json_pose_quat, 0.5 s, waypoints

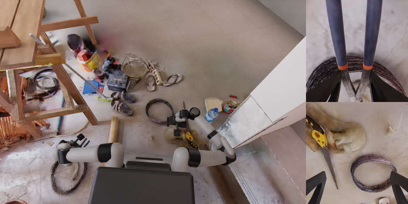R 360 -178 338, 1 1 -100, 4 100 1, 89. L 218 563 110, 8 -19 -98, -54 -83 12, 38. Camera -107 -7 1415, 52 0 -85, 4 -100 3
{"right": {"position": [0.360, -0.178, 0.338], "rotation": [0.004, 0.020, 1.000, 0.006], "gripper": 0.089}, "left": {"position": [0.218, 0.563, 0.110], "rotation": [0.079, 0.955, -0.279, 0.064], "gripper": 0.038}}

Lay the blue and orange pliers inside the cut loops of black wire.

{"right": {"rotation": [0.004, 0.019, 1.000, 0.006]}, "left": {"position": [0.075, 0.654, 0.080], "rotation": [0.018, 1.000, 0.011, 0.012], "gripper": 0.000}}
